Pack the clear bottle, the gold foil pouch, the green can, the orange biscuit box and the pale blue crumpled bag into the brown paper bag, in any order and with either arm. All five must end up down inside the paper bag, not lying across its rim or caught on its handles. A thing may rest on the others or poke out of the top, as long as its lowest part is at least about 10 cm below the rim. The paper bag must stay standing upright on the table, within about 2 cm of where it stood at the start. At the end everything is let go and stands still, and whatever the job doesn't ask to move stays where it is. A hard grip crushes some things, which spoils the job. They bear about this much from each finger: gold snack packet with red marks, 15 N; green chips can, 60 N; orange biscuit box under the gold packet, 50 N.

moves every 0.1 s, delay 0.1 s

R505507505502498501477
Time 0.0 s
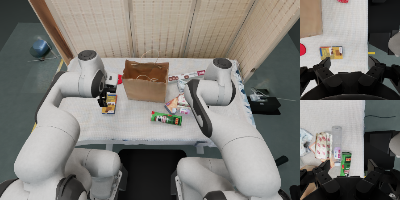C560 R562705363500600500492500400085e553620245 L438703373501600501495501400085e429621252

R509513510504496503477
R516525517506493505481
R519530520507491506491
R522535524511488509500
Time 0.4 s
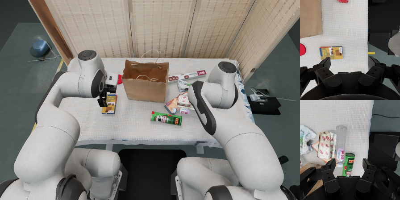C560 R567711367496600506500506400062e556619248 L438703373501600501495501400085e429621252

R523536526514485511500
R521532523517483513500
R517528521517482513500
R513522519517482513500
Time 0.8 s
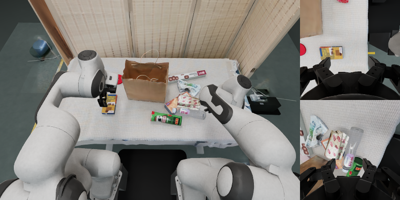C560 R576725376478595523519527406062e565616258 L438703373501600501495501400085e429621252

R514522518517481513500
R513521518518481513500
R514520518518481514500
R514521516517482514500
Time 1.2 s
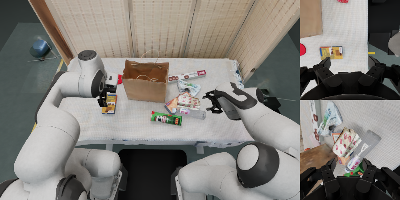C560 R581733382455582535535553423062e578616268 L438703373501600501495501400085e429621252

R512514513512487509500
R508511510509490507500e503501538
R506509509508491506500
R511509511511489507500
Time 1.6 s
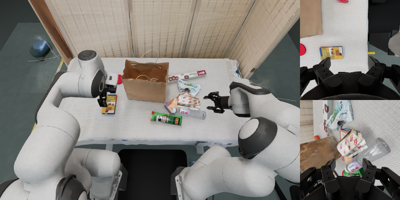C560 R584738386438569538540569440062e585618282 L438703373501600501495501400085e429621252

R511510509510491506500
R511516509512487510500
R515521510515483511500
R518521516516480514500
